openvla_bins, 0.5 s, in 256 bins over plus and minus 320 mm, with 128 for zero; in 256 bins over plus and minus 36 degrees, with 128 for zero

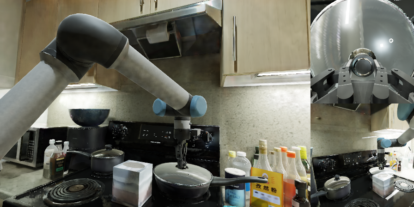R 121 272 696, -3 100 -9, -41 -9 -91, 38. Camera 320, 3 -100 8

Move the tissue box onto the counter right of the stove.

128 127 128 128 128 128 145
